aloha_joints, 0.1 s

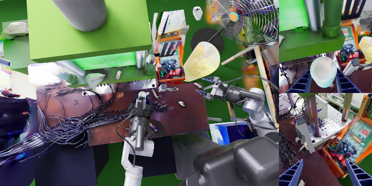R joints -18 -26 -1 -139 -48 82 -93, 412 -89 275, 65 59 -48, 66 -75 -4, 75. L joints -71 113 -58 -120 104 27 83, 475 262 406, 74 -40 -53, -47 -88 0, 41. Camera 407 302 1316, 10 -4 -99, -39 -92 0
[-1.235, 1.966, -1.016, -2.090, 1.809, 0.466, 1.452, 0.40, -0.316, -0.445, -0.017, -2.423, -0.836, 1.423, -1.627, 0.73]

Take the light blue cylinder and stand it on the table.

[-1.235, 1.955, -1.023, -2.142, 1.843, 0.440, 1.514, 0.00, -0.377, -0.450, -0.001, -2.383, -0.929, 1.415, -1.678, 0.72]
